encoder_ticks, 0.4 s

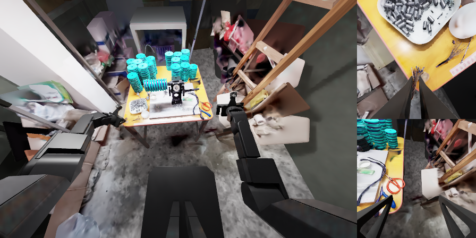R joints -6 9 0 -86 0 -1 35, 610 -278 139, 84 -11 -53, -3 -99 15, 99. L joints 24 -33 -9 40 11 -46 -29, 571 425 14, 41 -22 -88, -49 -87 -1, 13. Torso joints 60. Base. Camera 219 25 648, 50 0 -87, 0 -100 0
1979,2151,2049,1065,2045,2037,2447,99,2320,1671,1950,2501,2175,1529,1723,13,60,0,0,2048

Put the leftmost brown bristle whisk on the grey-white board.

1979,2151,2049,1065,2045,2037,2447,99,2291,1671,1981,2581,2243,1529,1612,0,60,0,0,2048
